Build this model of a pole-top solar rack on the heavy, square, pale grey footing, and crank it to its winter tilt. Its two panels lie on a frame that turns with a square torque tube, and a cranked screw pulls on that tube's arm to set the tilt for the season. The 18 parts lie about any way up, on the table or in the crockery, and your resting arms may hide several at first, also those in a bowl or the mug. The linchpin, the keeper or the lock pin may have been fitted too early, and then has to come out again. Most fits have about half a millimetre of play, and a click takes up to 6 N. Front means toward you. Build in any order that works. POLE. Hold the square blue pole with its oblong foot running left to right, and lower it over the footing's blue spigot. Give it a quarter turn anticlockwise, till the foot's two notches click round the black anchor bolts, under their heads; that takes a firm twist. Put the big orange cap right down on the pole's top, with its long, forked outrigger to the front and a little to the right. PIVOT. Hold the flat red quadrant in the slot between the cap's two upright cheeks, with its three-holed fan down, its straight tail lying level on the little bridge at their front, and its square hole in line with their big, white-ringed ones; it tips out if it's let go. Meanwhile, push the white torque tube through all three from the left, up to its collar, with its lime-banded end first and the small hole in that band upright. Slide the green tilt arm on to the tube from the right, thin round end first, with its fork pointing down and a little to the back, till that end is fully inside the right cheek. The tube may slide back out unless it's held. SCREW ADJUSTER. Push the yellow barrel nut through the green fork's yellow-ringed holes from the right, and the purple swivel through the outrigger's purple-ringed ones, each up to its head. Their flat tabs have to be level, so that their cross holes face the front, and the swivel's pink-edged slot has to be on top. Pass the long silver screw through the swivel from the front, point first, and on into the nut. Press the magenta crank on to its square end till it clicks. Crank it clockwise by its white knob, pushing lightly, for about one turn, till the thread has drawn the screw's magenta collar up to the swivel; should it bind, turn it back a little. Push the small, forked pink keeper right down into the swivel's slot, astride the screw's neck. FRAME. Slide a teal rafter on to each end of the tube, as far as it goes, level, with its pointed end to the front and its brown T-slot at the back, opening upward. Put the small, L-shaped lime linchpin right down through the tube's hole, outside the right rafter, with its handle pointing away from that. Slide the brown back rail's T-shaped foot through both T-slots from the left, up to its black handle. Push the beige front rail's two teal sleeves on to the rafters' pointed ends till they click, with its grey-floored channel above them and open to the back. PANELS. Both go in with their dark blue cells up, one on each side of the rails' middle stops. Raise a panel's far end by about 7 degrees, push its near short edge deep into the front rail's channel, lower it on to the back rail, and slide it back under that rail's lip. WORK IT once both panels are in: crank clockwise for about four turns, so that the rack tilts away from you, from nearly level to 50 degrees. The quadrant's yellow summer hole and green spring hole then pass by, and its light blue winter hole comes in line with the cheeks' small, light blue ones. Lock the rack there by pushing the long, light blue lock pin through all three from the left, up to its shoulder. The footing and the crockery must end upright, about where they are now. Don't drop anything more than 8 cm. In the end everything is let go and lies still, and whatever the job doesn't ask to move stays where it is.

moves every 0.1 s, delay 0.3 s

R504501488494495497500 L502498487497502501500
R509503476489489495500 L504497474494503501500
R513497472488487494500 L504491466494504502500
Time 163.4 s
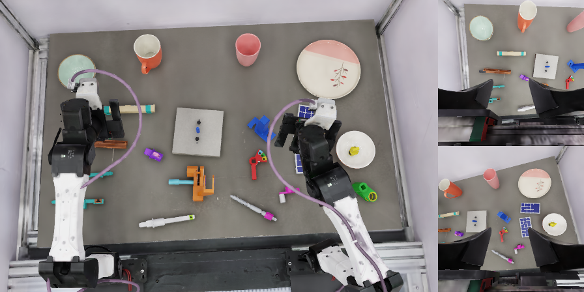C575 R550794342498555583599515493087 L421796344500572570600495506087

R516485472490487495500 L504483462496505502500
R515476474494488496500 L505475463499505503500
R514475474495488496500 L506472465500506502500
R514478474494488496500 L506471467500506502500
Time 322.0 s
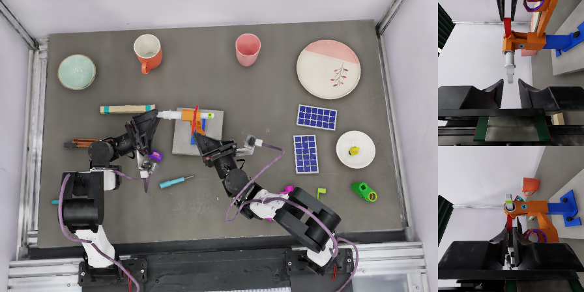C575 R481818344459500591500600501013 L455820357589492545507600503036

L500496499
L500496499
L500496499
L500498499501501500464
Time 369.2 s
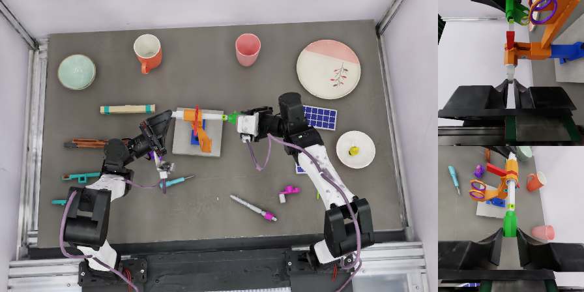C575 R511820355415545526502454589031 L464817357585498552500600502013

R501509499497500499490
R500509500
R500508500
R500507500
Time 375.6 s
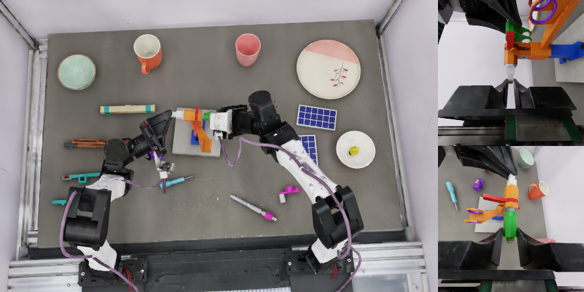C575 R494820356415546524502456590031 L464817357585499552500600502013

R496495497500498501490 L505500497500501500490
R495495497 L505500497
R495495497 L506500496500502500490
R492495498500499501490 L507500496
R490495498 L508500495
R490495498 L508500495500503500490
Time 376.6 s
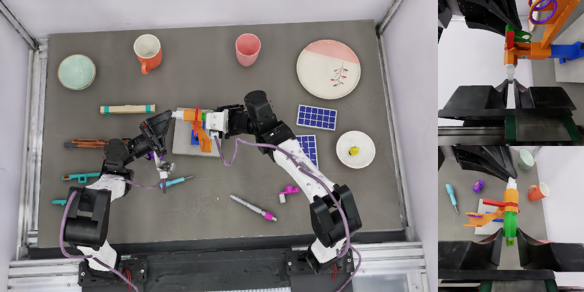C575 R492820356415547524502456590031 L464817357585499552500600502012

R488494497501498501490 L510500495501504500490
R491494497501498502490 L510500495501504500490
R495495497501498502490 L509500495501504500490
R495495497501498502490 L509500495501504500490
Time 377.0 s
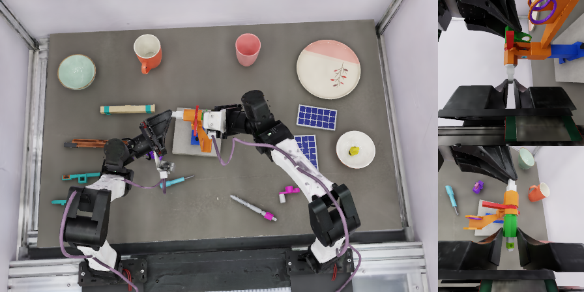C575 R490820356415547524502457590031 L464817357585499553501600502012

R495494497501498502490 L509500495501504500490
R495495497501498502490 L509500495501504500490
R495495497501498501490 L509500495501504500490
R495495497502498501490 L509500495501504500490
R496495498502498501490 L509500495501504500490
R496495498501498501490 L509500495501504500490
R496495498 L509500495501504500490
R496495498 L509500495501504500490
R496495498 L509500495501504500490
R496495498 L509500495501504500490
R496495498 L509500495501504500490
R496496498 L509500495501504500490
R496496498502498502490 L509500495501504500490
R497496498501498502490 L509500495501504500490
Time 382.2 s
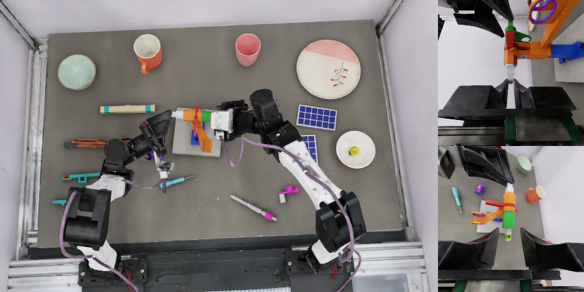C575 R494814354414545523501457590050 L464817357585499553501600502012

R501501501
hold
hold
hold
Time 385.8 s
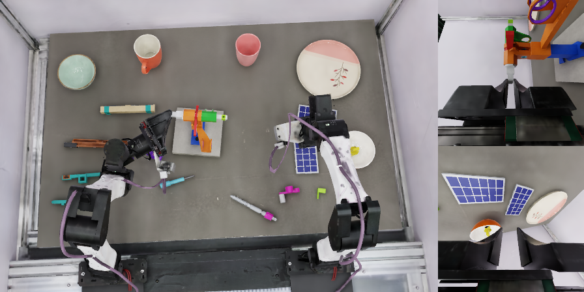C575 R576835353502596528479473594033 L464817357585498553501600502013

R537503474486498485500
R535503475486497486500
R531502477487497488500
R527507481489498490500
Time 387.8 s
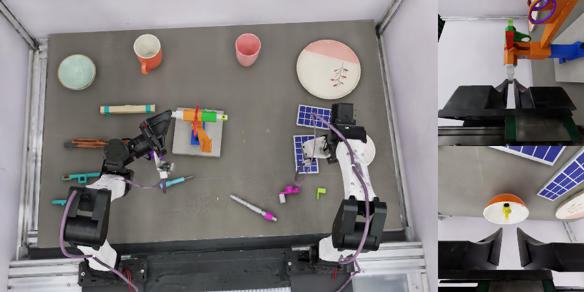C575 R598839343525596512473495596033 L464817357585498552501600502013

R502507496497501499500
R502502498
R502499498
R502498499
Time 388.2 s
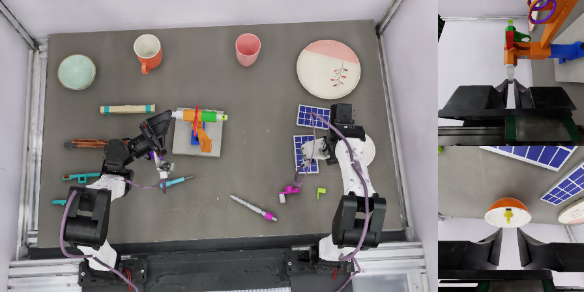C575 R598842342525596509473499596033 L464817357585498552501600502013

R501499499
hold
hold
hold
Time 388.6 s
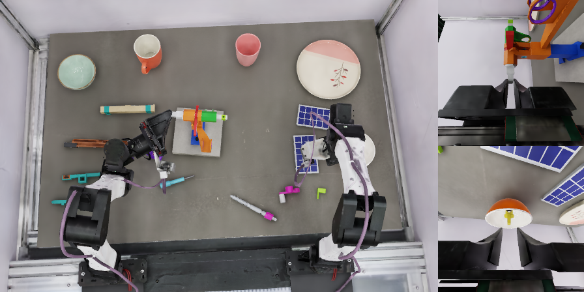C575 R599843342526596508473499596033 L464817357585498552501600502013

hold
R501502500500500502500
R501506501500500504500
R503510502500500504500
R503513504500499504500
R501515505500498504500
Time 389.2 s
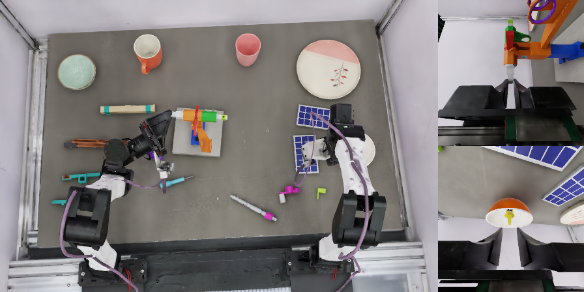C575 R599843341526596507474500597033 L464817357585499552501600502013

R500515506500498503500
R499513506500497502500
R498511505500497502500
R498511503499497502500
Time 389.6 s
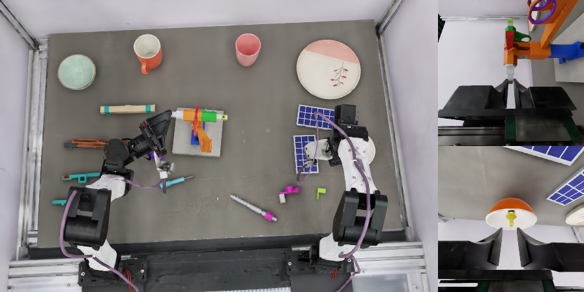C575 R602846341525597506476500597033 L464817357585499552501600502013

R499512502499497502500
R499511502499497502500
R498508502499497502500
R497505504500497502500
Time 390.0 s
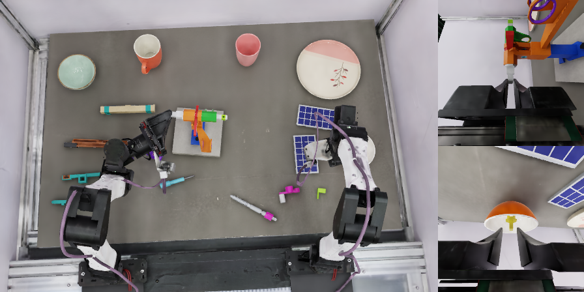C575 R602848341525597506476500597033 L464817357585499552501600502013

R497504504500497503500
R497504504500497503500
R497504503500497503500
R497503503500498502500
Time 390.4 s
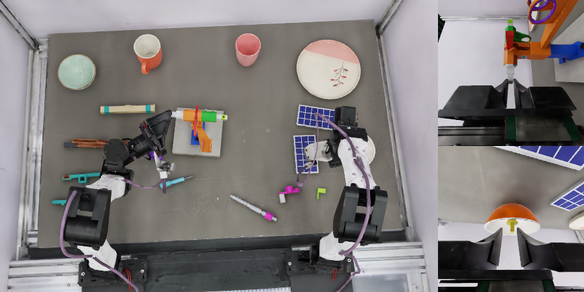C575 R602849341525597506477500597033 L464817357585499552501600502013

R498502502
R498501501
hold
hold
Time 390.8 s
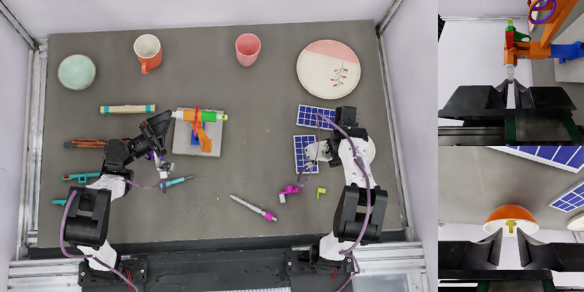C575 R602850341523597506475500597033 L464817357585499552501600502013

hold
R500499501500500500467
R500499501500500500467
R500499501500500500480
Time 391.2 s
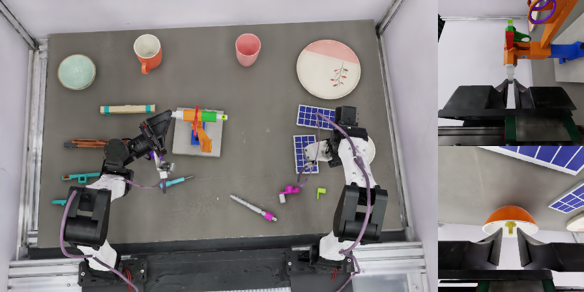C575 R601850341523597506474500597033 L464817357585499552501600502013

R500499501500500499492
R500499501500500499492
R500499500500500500492
hold
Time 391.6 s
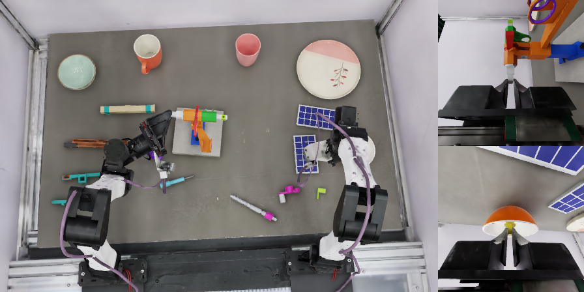C575 R601850341523597506474500597009 L464817357585499552501600502013

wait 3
R499486492496500500492
R498472483492500501492
R498457488494500502492
R498448494498501502492
R492447509507500504492
R486450520513499506492
R481464530517499508492
R478476537520499509492
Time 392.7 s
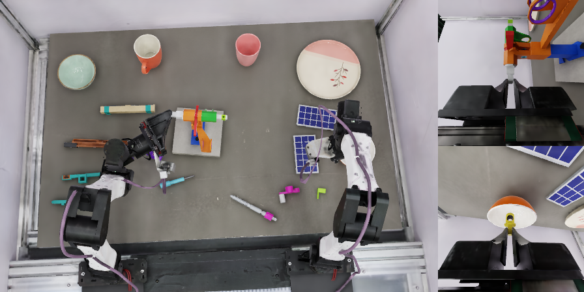C575 R601839342521598503474502597009 L464817357585499552501600502013

R480486531516499508492
R478491534518499509492
R477492537519499510492
R474494541521499511492
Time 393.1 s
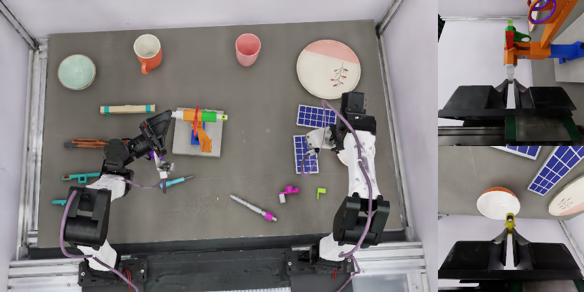C575 R597833349514598515473489596009 L464817357585499552501600502013

R470497541521498512492
R469500539520497513492
R468503537518497513492
R467501536518496514492
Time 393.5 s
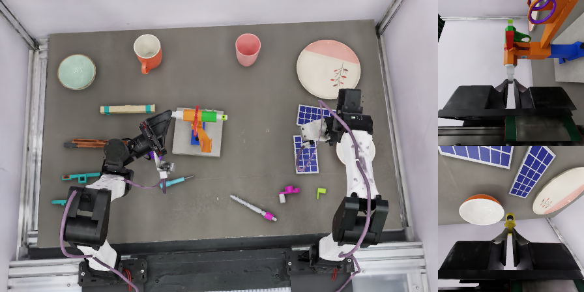C575 R591832359506595530472473592009 L464817357585499552501600502013

R466501536518496514492
R465502534518495514492
R464501533518495515492
R463498531518494515492
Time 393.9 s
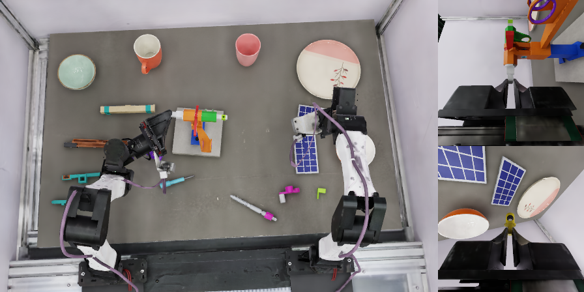C575 R583833367494590543472458586009 L464817357585499552501600502013

R463495531518493515492
R462492529518493515492
R462491528518492515492
R461490525518492515492
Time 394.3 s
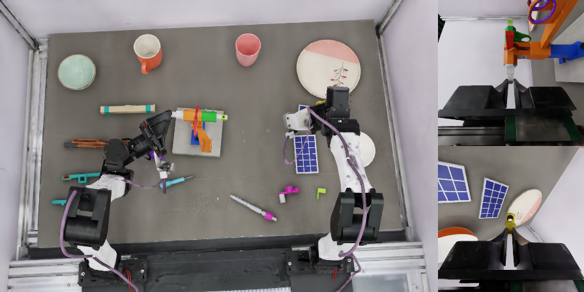C575 R574835373482583552473445579009 L464817357585499552501600502013

R461488523518491515492
R460486520517491515492
R460484519517490515492
R460483516517490515492
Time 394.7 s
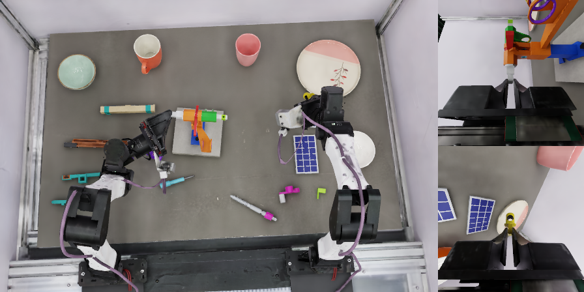C575 R565835379469574560474433569009 L464817357585499552501600502013

R460482514517489515492
R460482510517488515492
R460480509517488515492
R460478506517487515492
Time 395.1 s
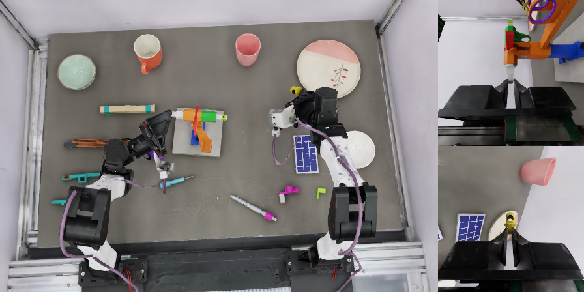C575 R555833382456563565477423559009 L464817357585499552501600502013

R460477504517487515492
R461476501517487514492
R461475498517486514492
R462475494517486513492
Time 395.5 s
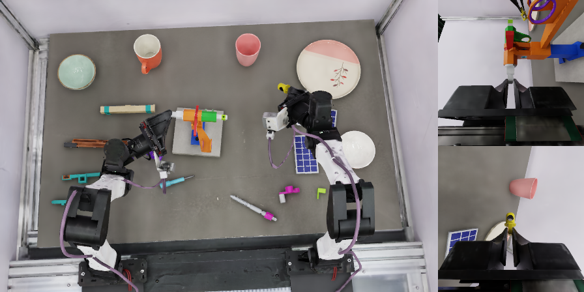C575 R547832383445552566479416550009 L464817357585499552501600502013

R463474492517485513492
R464474489516485513492
R464474487516484513492
R465474484516484512492
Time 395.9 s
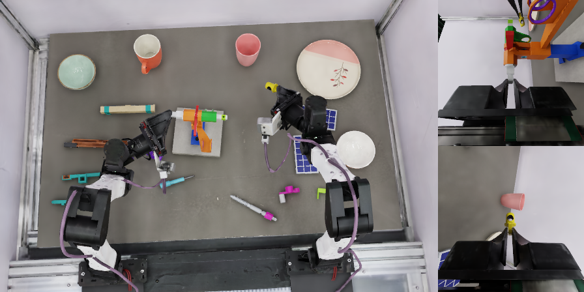C575 R537829382432537563483408536009 L464817357585499552501600502013

R466475481516484512492
R467475478516484511492
R468475475516484511492
R470476473516483510492
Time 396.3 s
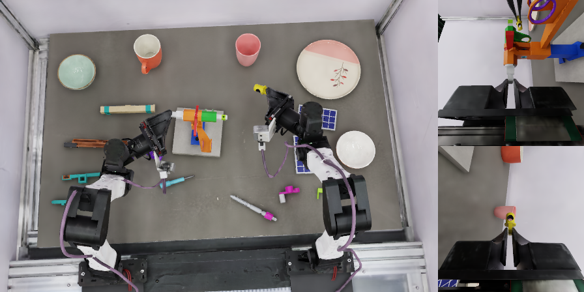C575 R529826379423526558487404526009 L464817357585499552501600502013

R471476471517483510492
R473478468517483509492
R474480466517483509492
R477486466515485508492
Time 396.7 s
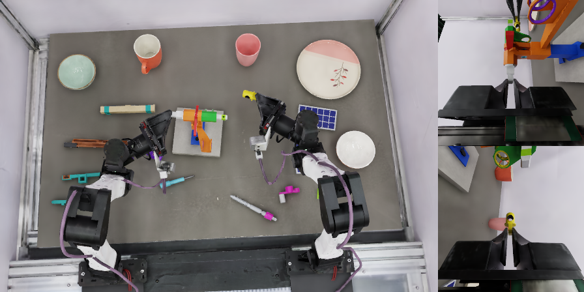C575 R521823373414514549492401514009 L464817357585499552501600502013

R480491469514487507492
R481499475510490506492
R482503482507493504492
R484503487505496504492
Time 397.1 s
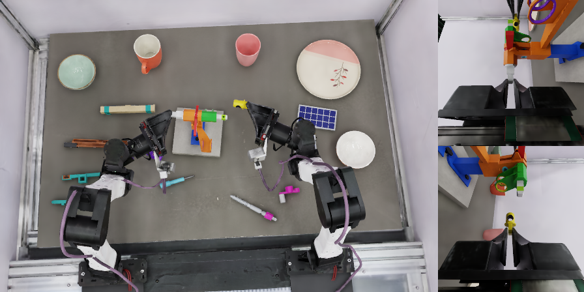C575 R515822365407504538497400503009 L464817357585499552501600502013

R487502490504498503492
R489499492503499503492
R490497494502499502492
R490495495
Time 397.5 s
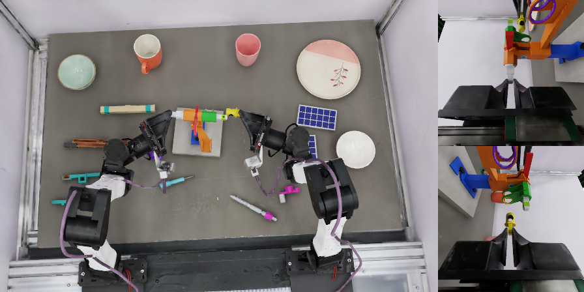C575 R509827360405500530499400499009 L464817357585499552501600502013

R491495496501500502492
R490496497500500502492
R491497498
R493496499
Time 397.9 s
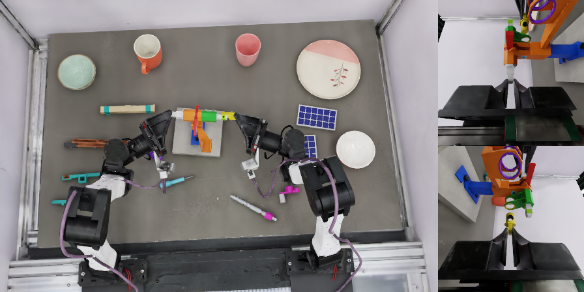C575 R507828359404500529499400499009 L464817357585499552501600502013

R495495501
R497493501
R498492502
R498491501
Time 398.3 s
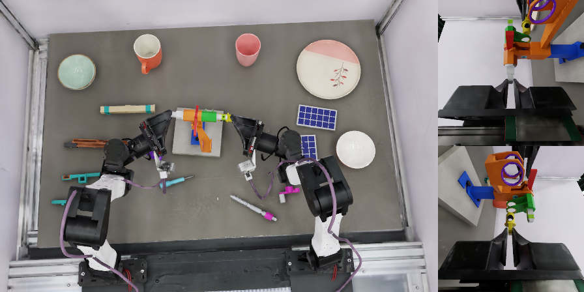C575 R504829358404501528499400500009 L464817357585499552501600502013

R498491501
R498492501
R499492501
R500492501
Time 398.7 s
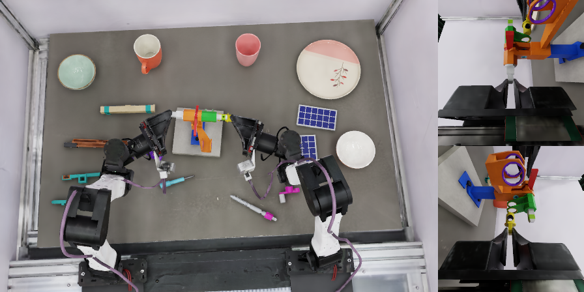C575 R504829358404501529499400501009 L464817357585499552501600502013

R500494501
R500496501
R500497501
hold
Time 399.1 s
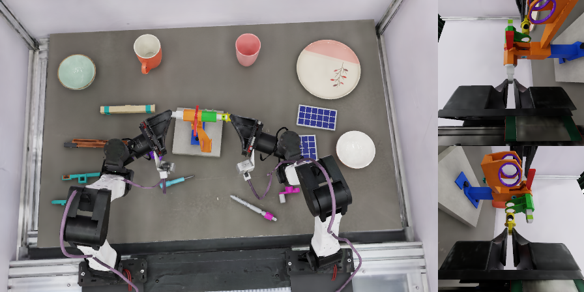C575 R504828358404499529501400500009 L464817357585499552501600502013

hold
hold
hold
R498501501500499499492
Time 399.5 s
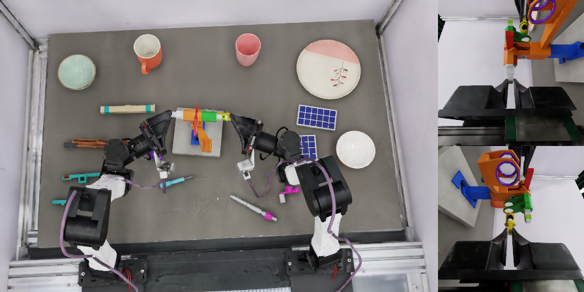C575 R504827358404499529501400499009 L464817357585499552501600502013

R497502502501498499492
R495503503
R494506502
R495509500
R496509498
R498508498
R498508499
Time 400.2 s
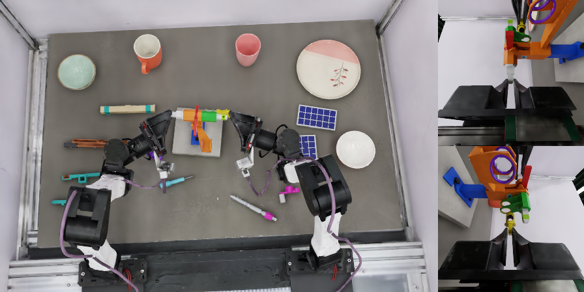C575 R503826360404497529502400497009 L464817357585499552501600502013

R499508499
R499508499
R499508499
R499507499
R499504499
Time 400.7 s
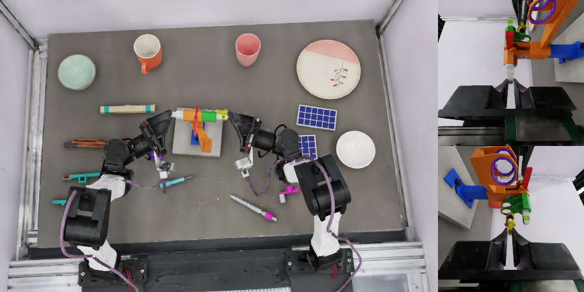C575 R502826360404498528502400497009 L464817357585499552501600502013

R499502499
hold
hold
hold
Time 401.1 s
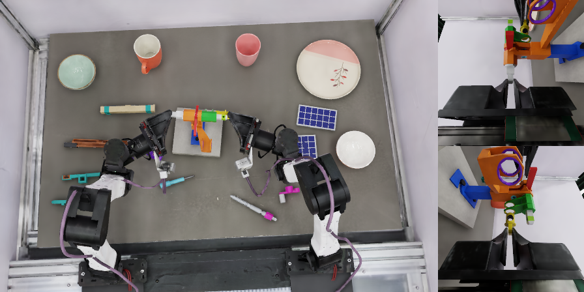C575 R502828360404499528500400498009 L464817357585499552501600502013

hold
R499501499500500499492
hold
R499501499500500498492
hold
R500498500
R500496500
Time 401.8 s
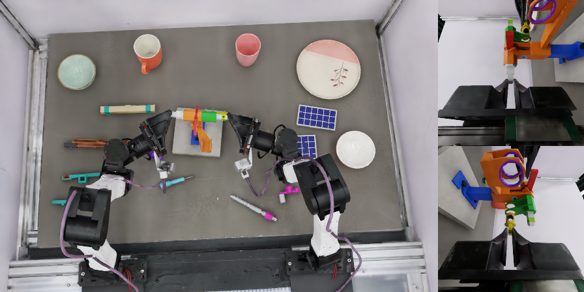C575 R502829359404500527499400498009 L464817357585499552501600502013

R500494500
R500493500
R501493500
R501492500
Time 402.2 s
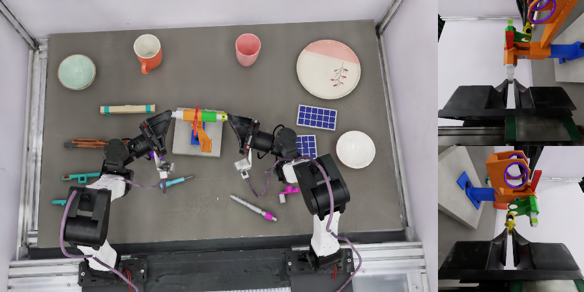C575 R501830359404502527498400499009 L464817357585499552501600502013

R501493500
R501495500
hold
hold
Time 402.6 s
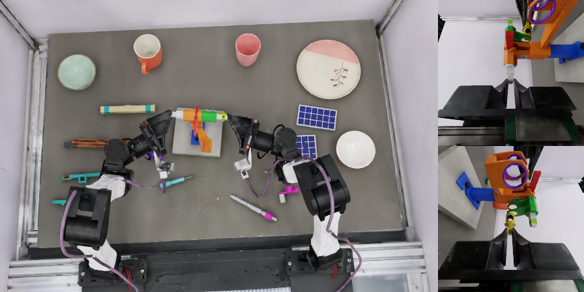C575 R501828359404501527498400498009 L464817357585499552501600502013

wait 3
R499502500
R497502501
R496502501
R495502501
R493501502
R491501502
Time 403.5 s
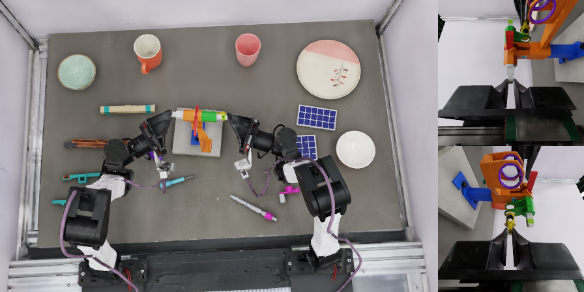C575 R501828359404501527498400498009 L464817357585499552501600502013

R492501501
R494501501
R496501501
R496501501
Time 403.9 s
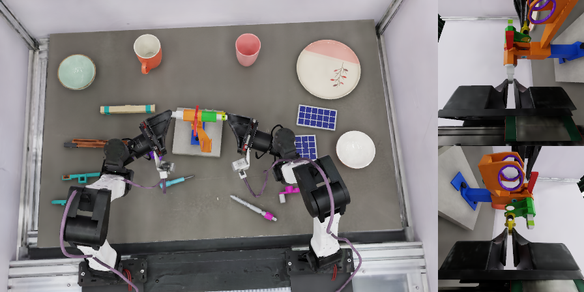C575 R500828359404501529498400498009 L464817357585499552501600502013

R496501501
R497501501
R498501500
hold
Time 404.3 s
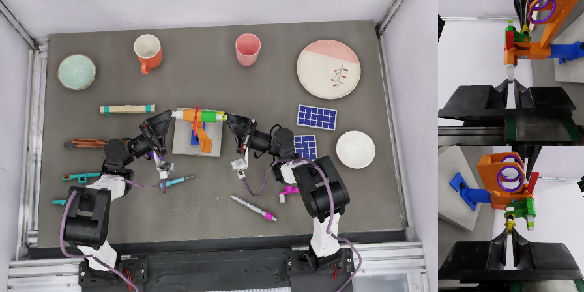C575 R499828359404501528498400498009 L464817357585499552501600502013

hold
hold
hold
hold
